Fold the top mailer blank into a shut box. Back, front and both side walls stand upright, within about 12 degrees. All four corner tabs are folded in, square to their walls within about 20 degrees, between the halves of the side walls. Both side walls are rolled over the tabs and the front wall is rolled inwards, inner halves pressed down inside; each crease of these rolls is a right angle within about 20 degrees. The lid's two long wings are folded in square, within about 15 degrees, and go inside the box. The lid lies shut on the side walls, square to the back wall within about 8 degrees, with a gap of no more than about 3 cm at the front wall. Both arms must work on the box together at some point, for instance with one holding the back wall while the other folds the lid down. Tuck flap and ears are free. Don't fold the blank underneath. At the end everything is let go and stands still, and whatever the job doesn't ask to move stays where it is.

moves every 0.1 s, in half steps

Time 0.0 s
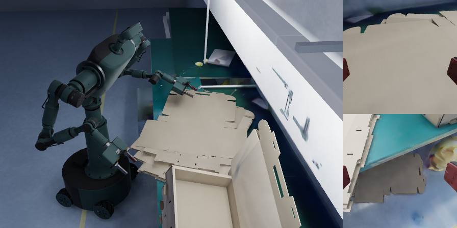C535 R452784545572563471463499407086e336771578 L543793739587538470467501406086e411775785

R510502505507498502500 L490502497493498505500
R522506513514496503500 L483500500488494509500
R526506514514496503500e530506425 L480500499486494509500
R523506511514496503500e520496414 L483500500488494509500
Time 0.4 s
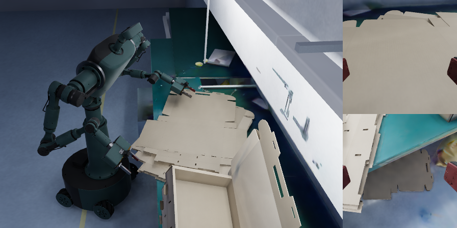C535 R456785548571566477465506407086e340773571 L540794738586540468468493405086e409774784

R521506511512494504500 L483500500488494509500
R524504513514496503500 L483500500486492509500
R526504512514496503500e533498445 L481502501485492512500
R523504511512496504500e526494444 L481500501486494509500
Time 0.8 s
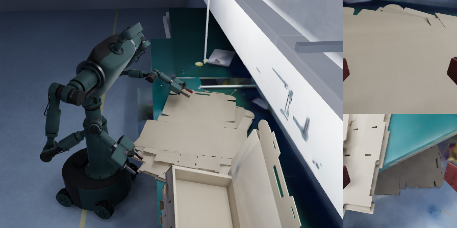C535 R461786550570571488468515406086e348774559 L536794737584543468474480406086e405773780

R521506511512494504500 L482500498488494509500
R524506514514496503500 L480502499487494511500
R526506514516496503500 L480500499486494509500
R523504511514496503500e528498473 L483500500488494509500
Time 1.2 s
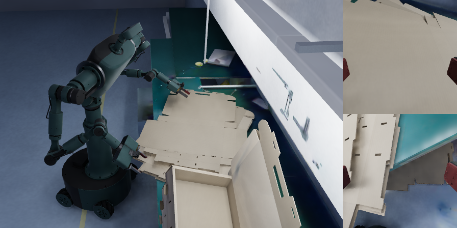C535 R466788553568573497471524407086e354774554 L532795735583545467479470407086e402771778

R521504511514496503500e528498473 L483502500486494509500
R524506513514496503500 L480502499486494509500
R524506513514496503500 L478502499487494511500
R521504511514496503500 L481500501486494509500
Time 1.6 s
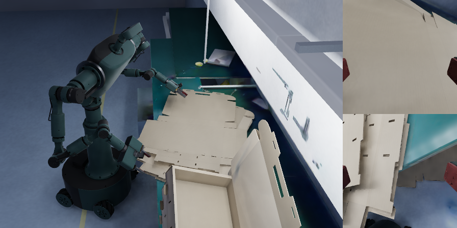C535 R471789556566575508473533410086e362774549 L527795734580548464486458411086e398769776

R523506511514496503500 L483500500488494509500
R524506513515496505500 L480502499487494511500
R524504514515496505500 L480502499484494510500
R524504513514496503500 L483500500488494509500
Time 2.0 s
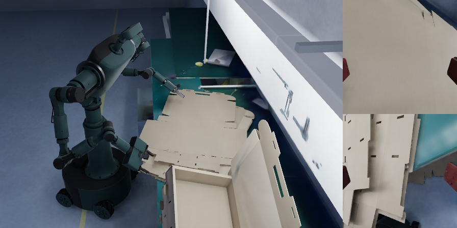C535 R476790558563576518475542413086e369775547 L523796732578550462493448415086e395767774

R521504511514496503500 L481500501489494510500
R524504513514496503500 L480500499486494509500
R524506514514496503500 L480502499486494509500
R522506513514496503500e522492484 L483502500488494509500
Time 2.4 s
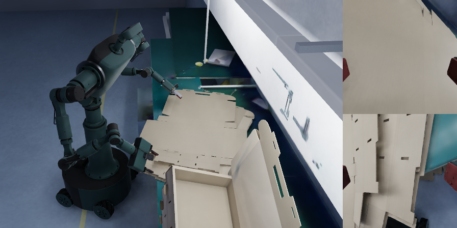C535 R481792561560575526476549416086e374775546 L519796731576551461499440420086e392765772

R523504511514496503500e523492481 L483502500486494509500
R523504511514496503500 L480502499487494511500
R524504514517496505500 L478500499487494511500
R522504513514496503500 L480502499486494509500
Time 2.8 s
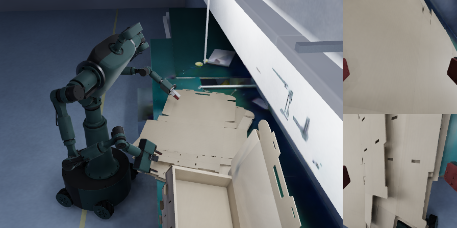C535 R486793564557573538477558422086e380774543 L515797729574552458508431428086e388762770

R521504511514496503500 L480502499488494509500
R524504513515496505500 L480502499487494511500
R526504514514496503500 L480502499487494511500e490488512
R522504513514496503500e521492488 L482500498488494509500e488488515
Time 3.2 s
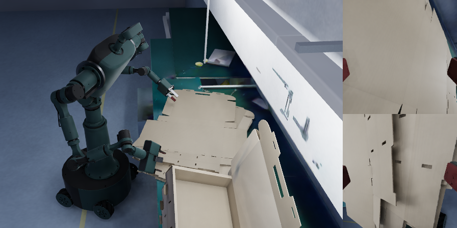C535 R491794566553570547478565428086e387774543 L510797728572554456517425437086e385759770

R522504513514496503500e522490485 L480502499488494509500
R524504513514496503500 L480502499486494509500
R524504513515496505500 L480502499486496509500
R521504511514496503500 L480502499489496510500
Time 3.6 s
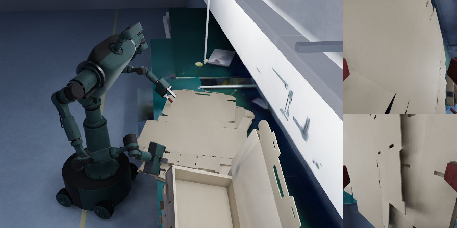C535 R495795568550567555478571433086e392772542 L507798727570553453523420444086e383756771

R511502507509498501500 L490500502494496507500
R511502507508498504500 L492498503493496505500
R516502509510498503500 L487500500491496505500
R516502509510498503500 L487502500492496507500
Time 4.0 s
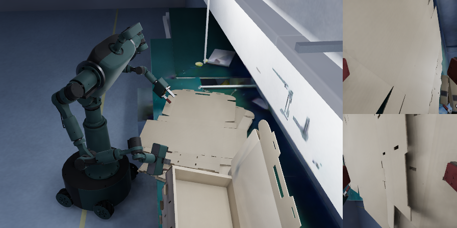C535 R499796570548564561478576438086e396772543 L504798726569553451528418450086e381754772

R514502508510498503500 L488500502492496507500
R514502508509498501500 L490500502493498505500e495492515
R512502509507498502500 L490500502493498505500
R508500505505498502500e510492492 L492500501495498504500
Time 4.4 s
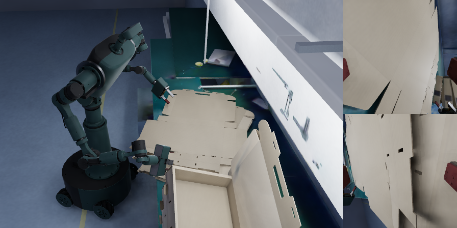C535 R501797572546561565478578442086e400771543 L502798725568553450533416456086e380753772

R508500504505498502500e509492490 L494500502497498503500
R508502505505498502500 L494500502497498503500
R508502505505500502500 L494500502495498504500
R508500504505500502500 L494500502495498504500
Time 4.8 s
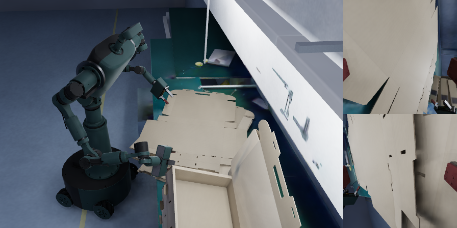C535 R503797572544559568477580445086e402770542 L500798725567553448536416460086e379751773

R506500504504498501500 L494498502
R506500504504498501500 L494500502499498503500
R506502504505500502500 L494500502497498503500e499496515
R508500504 L495498504497498503500e499496522
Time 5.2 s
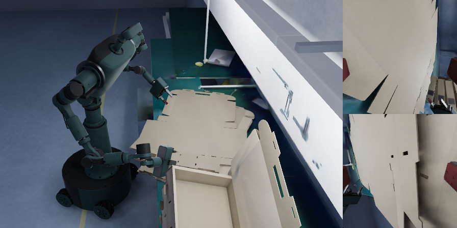C535 R504797573543557570477582447086e404769543 L499798724567553448538415463086e378750774

R508500504504500501500 L495500504497500503500
R506500504504498501500 L496500501
R506500504504498501500 L494500502497498503500
R506500504505500502500 L495500504
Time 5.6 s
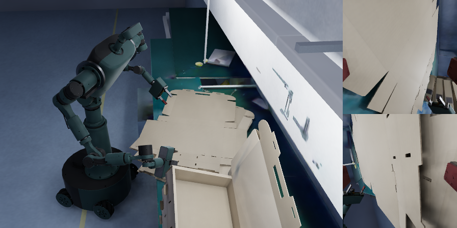C535 R506797574542556572477583449086e406769543 L498798724567553447539415465086e378750776

R505502502505500502500 L497500503497498503500
R505502502 L496498501
R503500503 L497498503
L499500504
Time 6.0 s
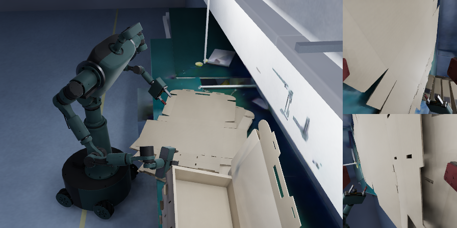C535 R507798574542555573477584450086e407769544 L497798724566553446541415467086e378749776

L501500504
L501498504
L499498504
L499500504
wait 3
R500510506
R502520512
R502522516
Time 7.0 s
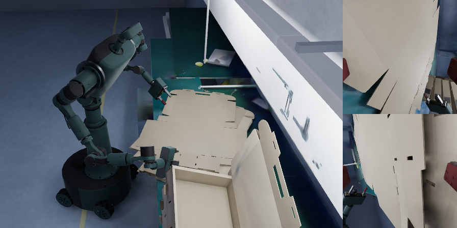C535 R507799576542554573477584451086e408769545 L497798724566553447541415467086e378749776

R501514508
R501514508
R501520515502500499500
R500524517
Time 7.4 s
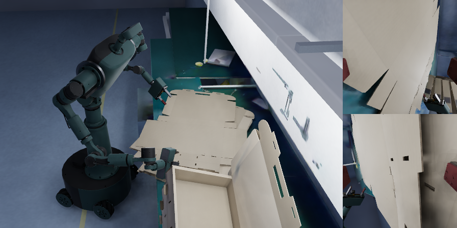C535 R508802578542554573478584451086e407770546 L497798724566553447541415467086e378749776

R501514508
R503502514
R505500524
R502502516
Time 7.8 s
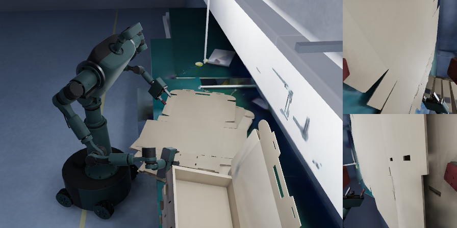C535 R508805582542553573477584452086e407771548 L497798724566553447541415467086e378749776

R502500516
R505500524
R504500516
R500490513
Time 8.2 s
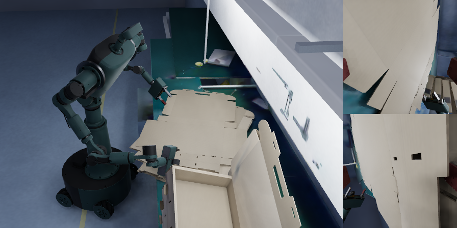C535 R509804586542554573477584452086e408772550 L497798724566553447541415467086e378749776

R502482516499498496500
R502480516496496495500
R500488511
R498486507499498498491
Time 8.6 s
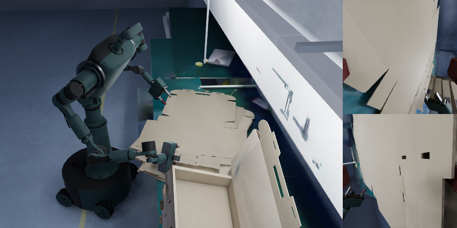C535 R509801588542554573480584450086e408772550 L497798724566553447541415467086e378749776

R501478508499498496491
R501474508
R499474509499498496500
R498484507
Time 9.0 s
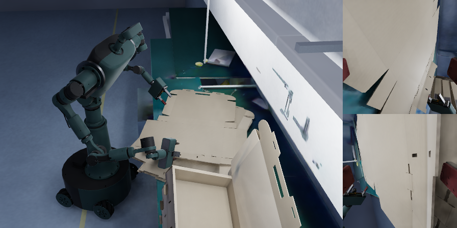C535 R509796590542553573483584449079e408772550 L497798724566553447541415467086e378749776

R500502500500500500480
R498514494500500500480
R498516494500500500492
R499512496
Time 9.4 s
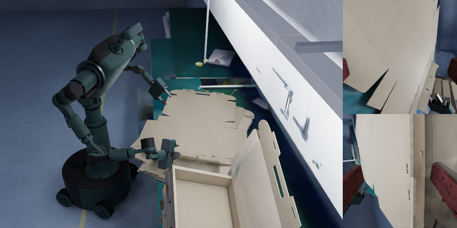C535 R509797590542553573483584448060e408772550 L497798724566553447541415467086e378749776

R499510498500500500479
R499512496500500500479
R499512496500500500492
R499510498
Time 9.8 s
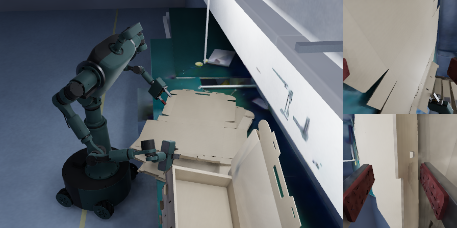C535 R508800589542554573483584448040e407772550 L497798724566553447541415467086e378749776

R499508496
R499506498
R499506498500500500479
R499506496500500500480
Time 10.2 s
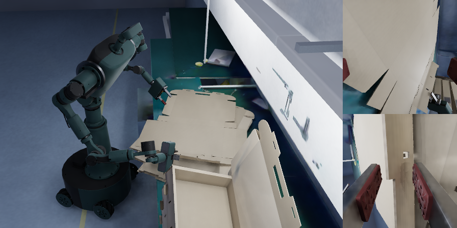C535 R508801589542553573483584448027e407772551 L497798724566553447541415467086e378749776

R499506496500500500493
R499506496
R499506496
R499506496
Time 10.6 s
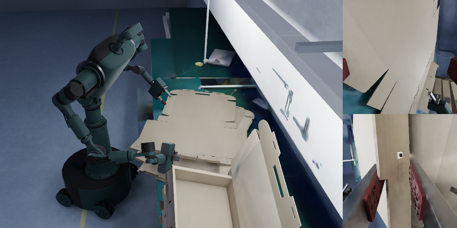C535 R508802588542553573483584448021e407772551 L497798724566553447541415467086e378749776

R499504496500500500479
R499504498500500500479
R499506498500500500492
R499506496
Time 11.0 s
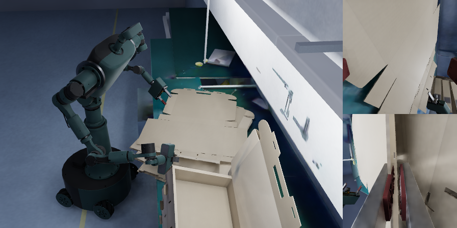C535 R508803588542553573485584448004e406772550 L497798724566553447541415467086e378749776

R499506496
R499506496
R499504496
hold
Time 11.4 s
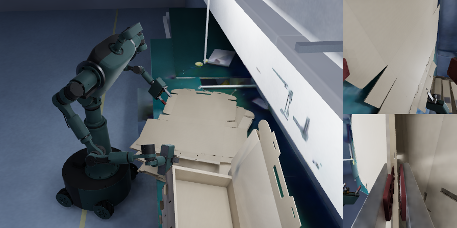C535 R508804587542553573485584448004e406773550 L497798724566553447541415467086e378749776

hold
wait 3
R488500502500502500497
R477498502500504500497
R473498501499506498497
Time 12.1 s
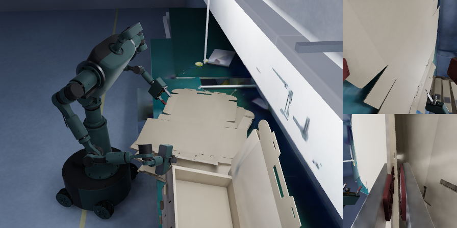C535 R504804587544553573483584449004e402774551 L497798724566553447541415467086e378749776

R471498502499506498497
R471500502497504499497
R481500501
R482500502499504498497
